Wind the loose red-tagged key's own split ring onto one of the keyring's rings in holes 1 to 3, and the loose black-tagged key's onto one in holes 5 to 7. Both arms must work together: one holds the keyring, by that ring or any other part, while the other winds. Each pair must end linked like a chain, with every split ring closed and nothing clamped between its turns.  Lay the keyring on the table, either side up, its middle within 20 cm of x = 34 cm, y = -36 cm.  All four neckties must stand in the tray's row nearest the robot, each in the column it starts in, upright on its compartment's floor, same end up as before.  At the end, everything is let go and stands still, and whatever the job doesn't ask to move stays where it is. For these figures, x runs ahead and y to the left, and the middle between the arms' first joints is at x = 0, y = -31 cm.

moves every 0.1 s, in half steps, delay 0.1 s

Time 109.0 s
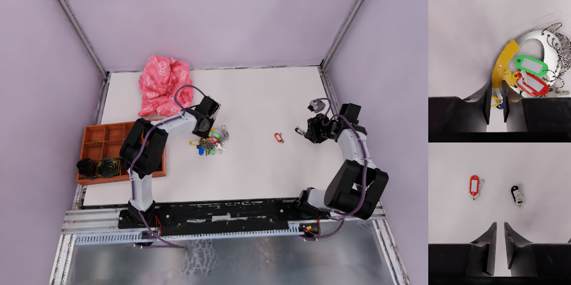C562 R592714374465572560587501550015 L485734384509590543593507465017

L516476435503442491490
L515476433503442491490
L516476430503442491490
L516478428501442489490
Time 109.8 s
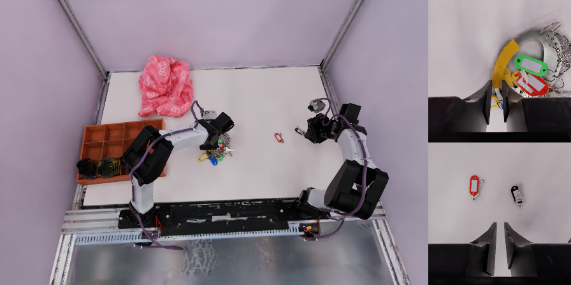C562 R592714374465572560587501550015 L489733369485587547599508515017

L525480430501444489490
L525480438501444489490
L525480451503448489490
L523482459503454491490
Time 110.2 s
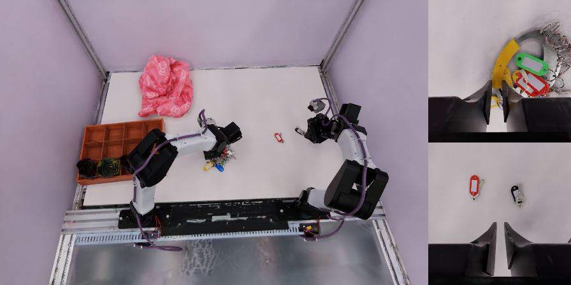C562 R592714374465572560587501550015 L491733359475588541592508537017

L522482468503464491490
L521484473503470491490
L522484475503474489490
L523486474503478489490
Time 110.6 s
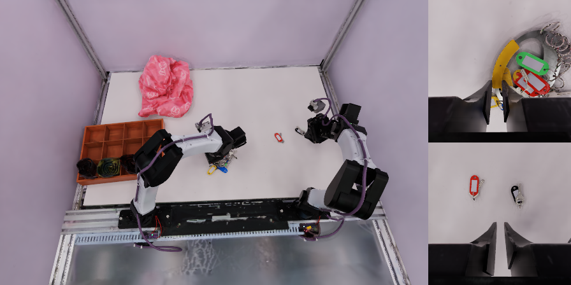C562 R592714374465572560587501550015 L492733356469587538586508551017

L523490480503484489490
L522494483501490489490
L521500487500494487490
L522504489500496487490
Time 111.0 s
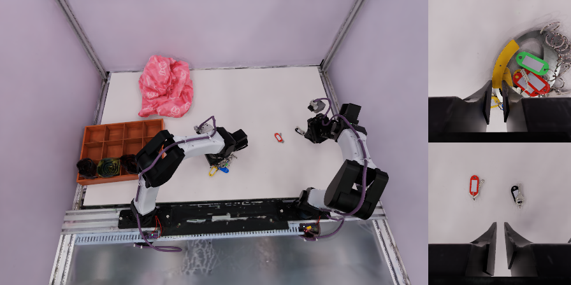C562 R592714374465572560587501550015 L492733355467586538583507556017

L522504489498496488490
L522504489498498488490
L522504489498498488490
L522504489498498488490
L522504489498498488490
L522504489498498488490
L522504489498498488490
L522504489498498488490
L522504489498498488490
L522504489498498488490
L522504489498498488490
L522504489498498488490
L522504489498498488490
L517502495500498492514
L514502498501500496510
L509500503502502499510
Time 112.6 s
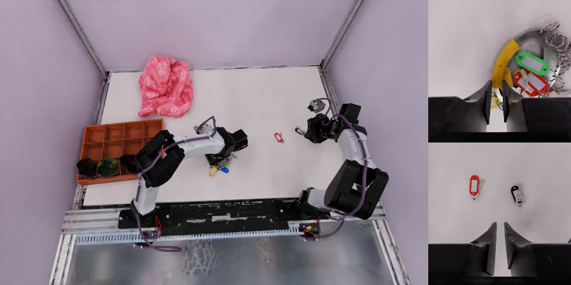C562 R592714374465572560587501550015 L491733355465586537582509556026

L509500508502504501500
L509500508
L511500507
L511500507
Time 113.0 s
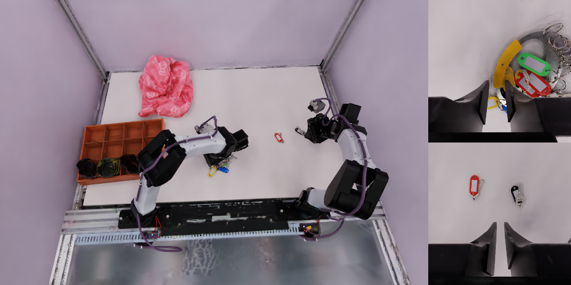C562 R592714374465572560587501550015 L491733355464586537583511555027

L511500507505502496500
L511500507505502496500
L511500507505502496500
L511500507505502496500
L511500507505502496500
L511500507505502496500
L511500507505502494500
L511500507505502494500
L511500507505502494500
L511500507505500494500
L511500507505502494500
R484502495499500498512 L511496507505502494500
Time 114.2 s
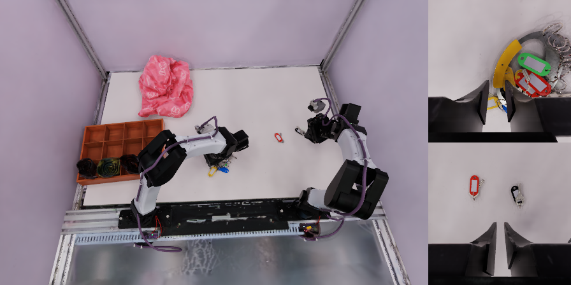C562 R592714374465572560587501550015 L491733355464585538583511555027

R468502491498500499512 L511494507505502494500
R442502482497500497509 L511486507505502494500
R429502472494504495500 L511478507505502494500
R444504473494508495500 L511478507505502494500
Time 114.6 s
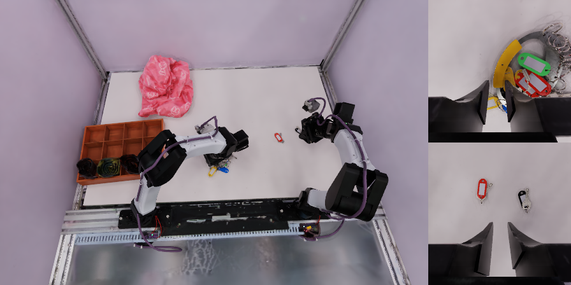C562 R583713373462573557584501554027 L491733355464585538583511555027

R446506475493512496500 L507468510503502491500
R446510475491516497500 L505456515504504484500
R436516469490516495500 L501446518502506480500
R426512468492516494500 L498432520503508474500
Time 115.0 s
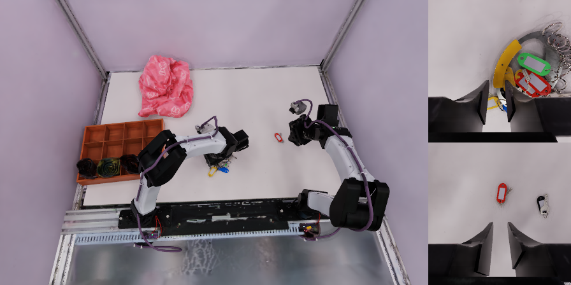C562 R571713369462575554583502556027 L491733355464585537584512554027

R431508473494518494500 L497420524504508465500
R436508476494522494500 L499408525507510460500
R437508478492522494500 L494412535506516458500
R437508479494522494500 L486424542506522458500
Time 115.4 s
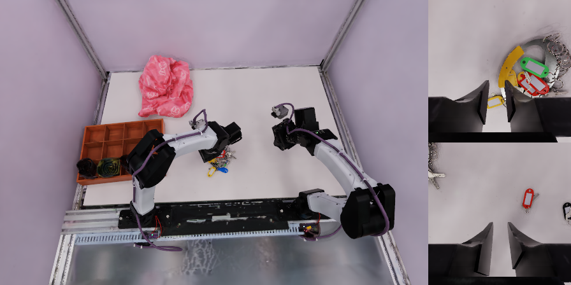C562 R556714364463578551582502557027 L487727357472589535585507552027

R436506482494522494500 L477434547505528461500
R433502487496522493500 L472438551507532460500
R431496492498524492500 L475436556508538458500
R430490496500524494500 L476436560510540457500
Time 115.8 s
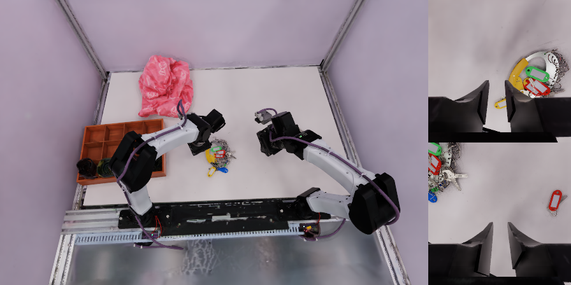C562 R543715358466582546582503557027 L477724362484594531589500545027

R431490494500524494500 L475434562512542457500
R433494491498522494500 L475434562514544456500
R434496489498522492500 L474434560516544457500
R434496489498520492500 L474430560517546459500
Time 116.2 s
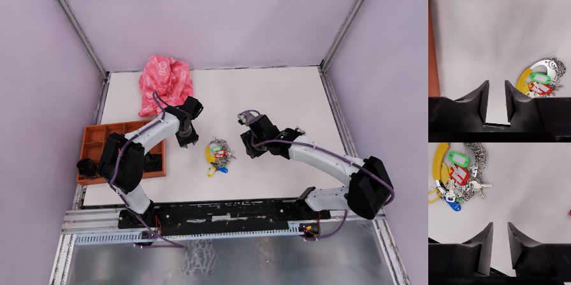C562 R528715355468584545583503555027 L468722369501596527593489535027

R433496487498520492500 L475428562519546459500
R435496486498520492500 L476424566521546458500
R435496486497518490500 L493428559523536466500
R435498486497518490500 L510442539520528475500
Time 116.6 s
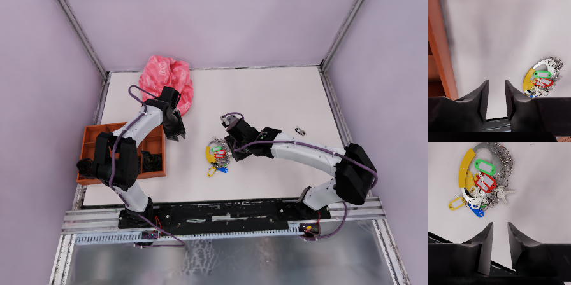C562 R514715351470586542584503553027 L459718377518595526594476523027

R442500488499518490500 L522452518518522484500
R445506492499516490500 L527452515519516486500
R453512498501516489500 L523450520519512488500
R472510504501514491500 L523450520519510488500
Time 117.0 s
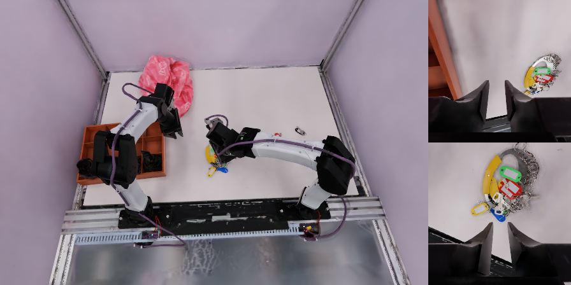C562 R501715348472588539585504552027 L460718376523594524595473517027

R485520511503514491500 L519452521520506490500
R495522516506512492500 L516458518516504491500
R494522521506510494500 L510468514515502493500
R497516518507508496500 L508478512511502496500
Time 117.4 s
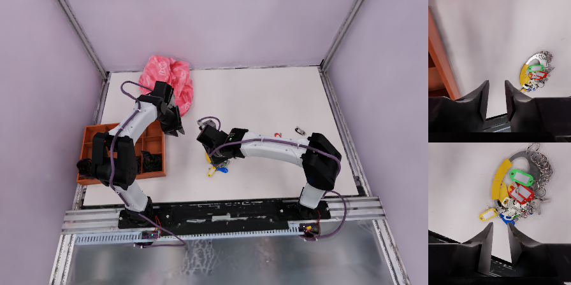C562 R497720348476589538587502550027 L462713378527592528594468513027

R491510519510508497500 L503492510506500498500
R488504522511508501500 L501502504
R486506523511508501500 L499504502
R486508523511508501500 L498506501
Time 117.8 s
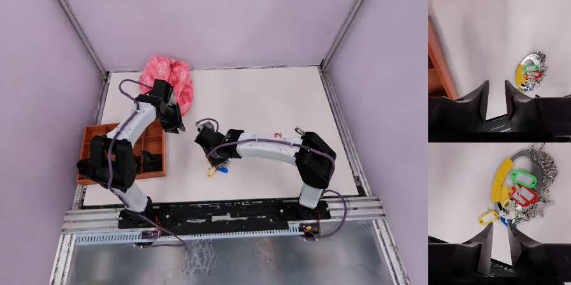C562 R496722348477590538587502550027 L462712379529591531594467511027

R486506523510508499500 L498506501
R486506523511508501500 L498506501
R488502522511508501500 L498506499
R494498521511508501500 L498506499
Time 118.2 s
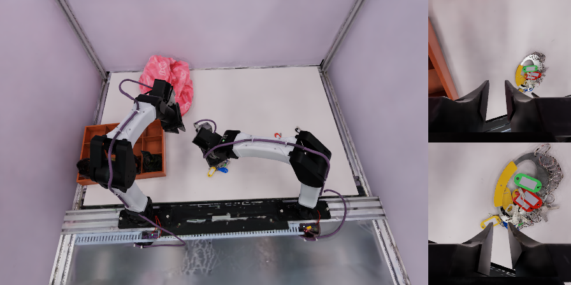C562 R494725349477590538587502549027 L462712379529591531594467511027

R498496520510506499500 L498506499
R500494519510506499500 L498504499
R500494519510506499500 L498504499
R500494515508506500500 L498504499
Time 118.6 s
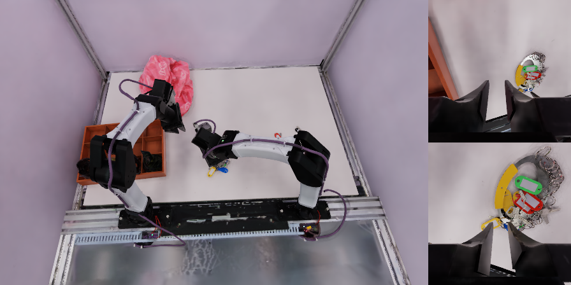C562 R494725350477589540587501549027 L462712379529591531594467511027

R501496510506504500500 L498504499
R500498506 L498504499
L498504499
L498504499
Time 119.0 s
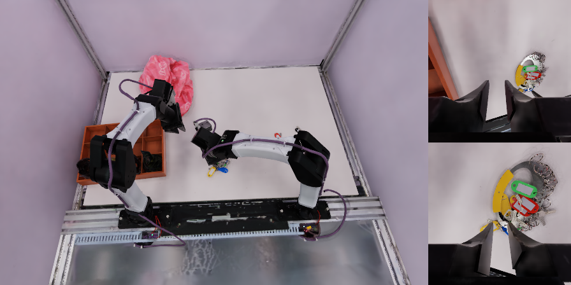C562 R494724352478588543588499547027 L462712379529591531594467511027

L498504499
L498504499
L498504499
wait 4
R498504501
R497506503498502501500
R492514507498504501500
R486518510500506500500
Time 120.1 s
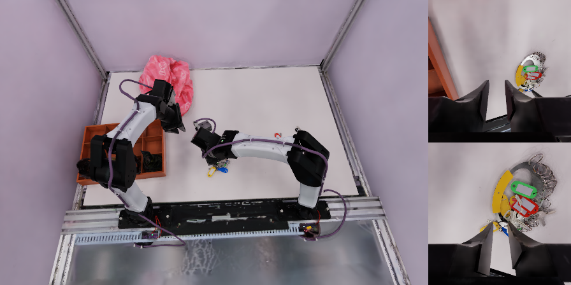C562 R494725352479588543588499547027 L462712379528591531594467511027

R484520515501508502500
R484520517501508502500
R486518521501508504500
R486516523503510503500
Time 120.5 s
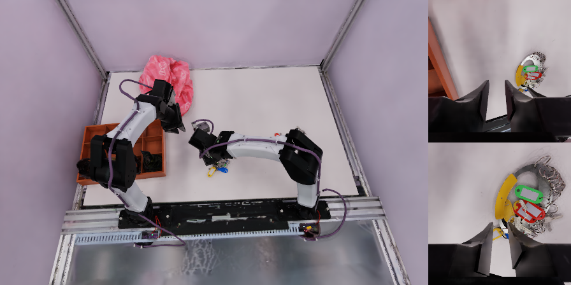C562 R491729353480588542589499545027 L462712379528591531594467511027

R489510520503508503500
R493508517502506501500
R496508516502506501500
R498508515502506501500
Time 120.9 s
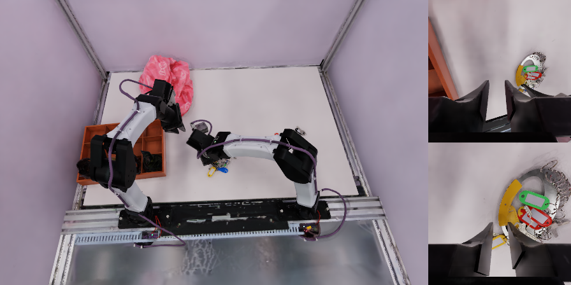C562 R489731354480588542590500543027 L462712379528591531594467511027

R502508512
R504508511
R505510511
R507512510
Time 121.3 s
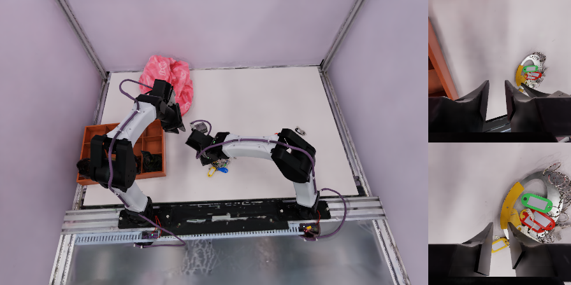C562 R488732354479588543590501543027 L462712379528591531594467511027

R509516508
R511516507
R512514507
R516512505
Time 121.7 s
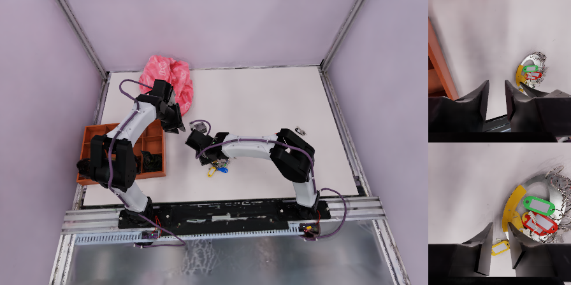C562 R487733355478587543590502543027 L462712379528591531594467511027

R516510505
R516510505
R518512503
R516510504
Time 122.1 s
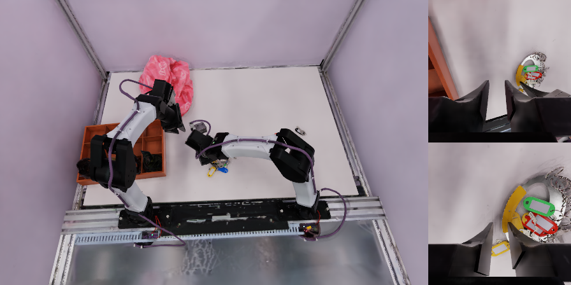C562 R487733355478587544591501542027 L462712379528591531594467511027

R515510502
R515510500
R515510500
R515510500
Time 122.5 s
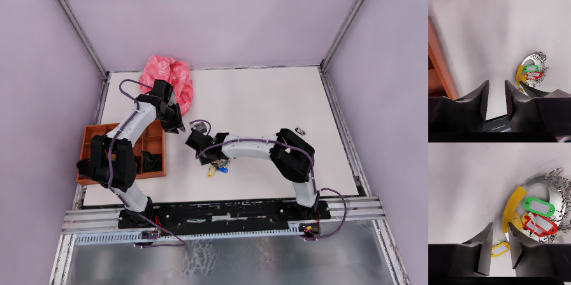C562 R487733355478587545591502542027 L462712379528591531594467511027

R515510500
R515510500
R515510500
R515510500
R515510500
R512502498
R510494499
R513494500
R515492502
R518492503
R520494504
R520494504
R516494499
R515494495498498494500
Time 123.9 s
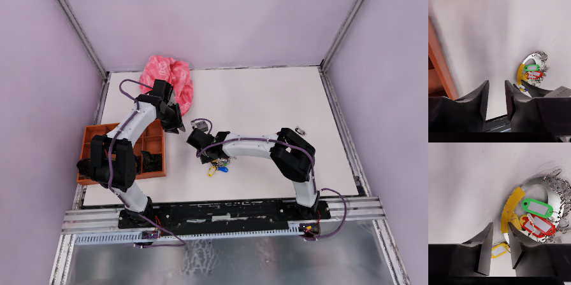C562 R488733357479587545592502540027 L462712379528591531594467511027

R513494494498496494500
R513494494498496494500
R513494494498496494500
R513494494498498494500
R513494494498498494500
R511494495
R506494494
R499492498
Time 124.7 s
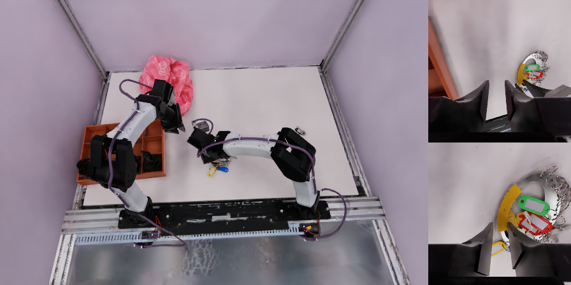C562 R491734356483589543591498540027 L462712379528591531594467511027

R486488502502498506500
R483486505505498509500
R483486505505498509500
R483488505503500510500
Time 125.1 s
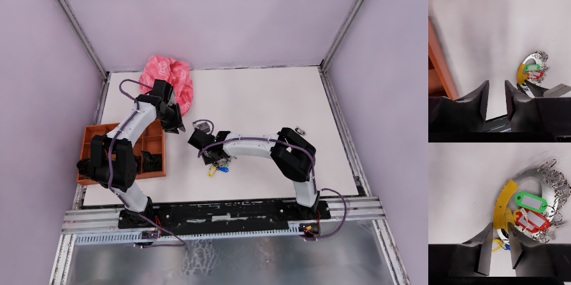C562 R492734356483589543591497541027 L462712379528591531594467511027

R483490505502500508500
R484494503502500506500
R488496502
R490498501
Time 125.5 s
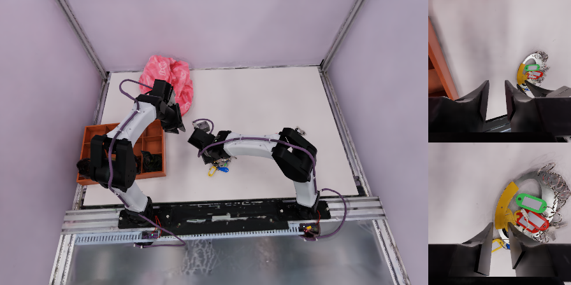C562 R491732356482588544591499541027 L462712379528591531594467511027

R492498502
R494498502
R496498501
R496500499
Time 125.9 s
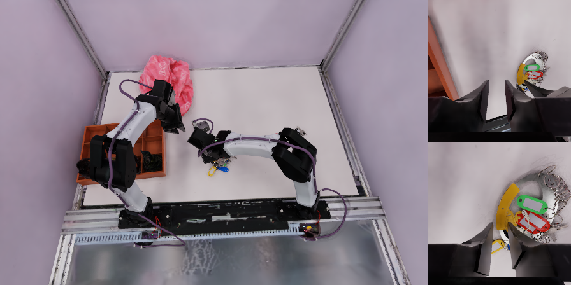C562 R490732356481588544591499541027 L462712379528591531594467511027

R496502501
R496506501
R496508501
R496512501
R498514499
R500518500
R501518498
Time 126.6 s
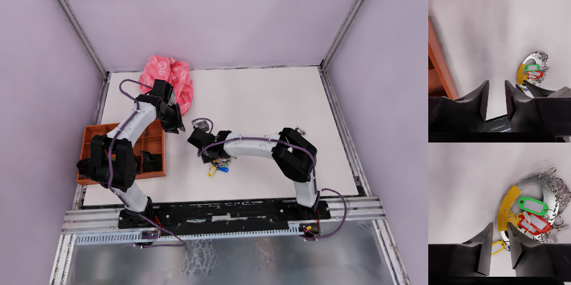C562 R489732357480587545591500541027 L462712379528591531594467511027

R505520496
R505520496
R507520496
R507520496
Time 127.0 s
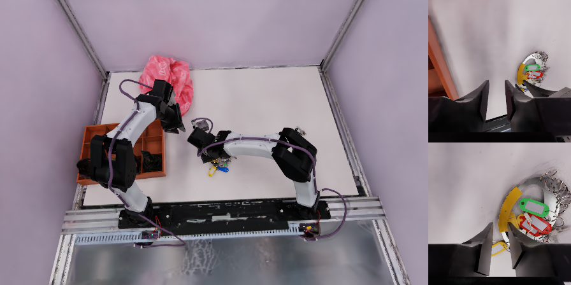C562 R489732357479587545591501541027 L462712379528591531594467511027

R509520495
R507520496
R507520496
R506520494
R507516496
R507510496
R507510496
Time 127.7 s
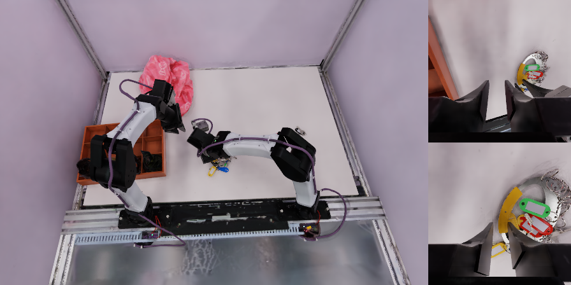C562 R489733357479587545591500541027 L462712379528591531594467511027

R507510496
R507510496
R507510496
R507510496
R507510496
R507510496
R506510494
R505510494
R507510496499500498505
R508510498499500498505
R510510497
R511510496
R511510496
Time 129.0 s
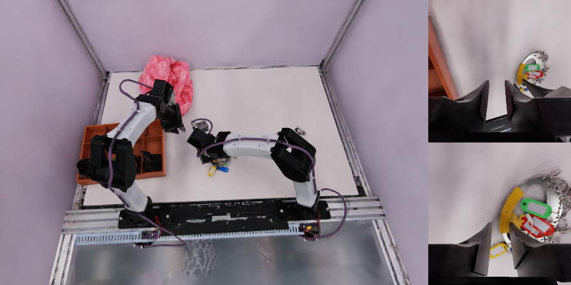C562 R489733357478587545591501541031 L462712379528591531594467511027

R511510496
R511510496
R511510496
R511510496
R511510496
R511510496
R511510496
R511510496
R511510496
R511510496
R511510496
R511510496
R513506496
R513502496
R513498496
R514494498
R514492498
R516488497
R516488497
R516488497
R516488497
R516488497
R516488497
R514488498
R504484501
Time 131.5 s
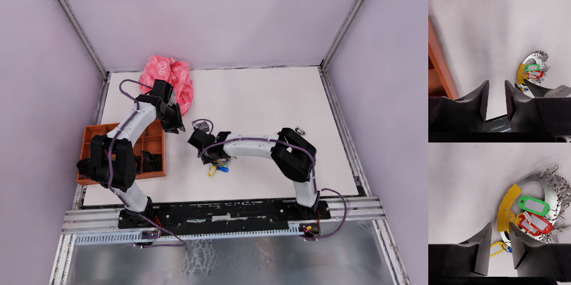C562 R492734356482588543591498541031 L462712379528591531594467511027

R490480503
R489480504502500506500
R487482506502500506500
R487486506502500506500
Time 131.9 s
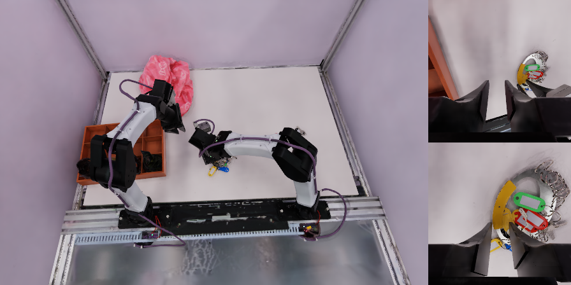C562 R492733356483589543591498541031 L462712379528591531594467511027

R485488507504500505500
R485490507504500505500
R485490507504500505500
R489492505
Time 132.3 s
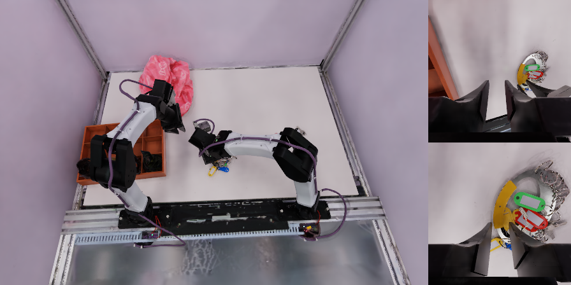C562 R492732356482588543591499541031 L462712379528591531594467511027

R491494505
R495498504
R495498504
R495498504
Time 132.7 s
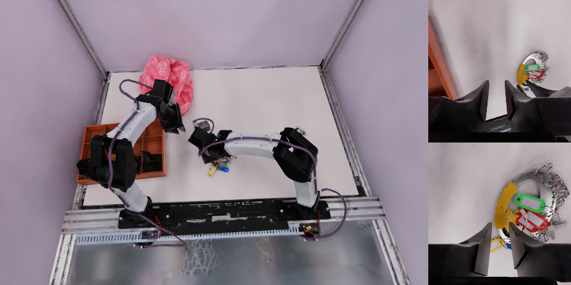C562 R491732356481588544591499541031 L462712379528591531594467511027

R496498501
hold
hold
hold
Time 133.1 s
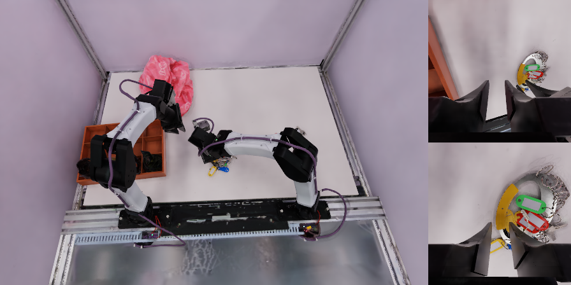C562 R491732357480588544591500541031 L462712379528591531594467511027

hold
R501504502
R501506502
R501508502
R502512499
R504514499
R506518498
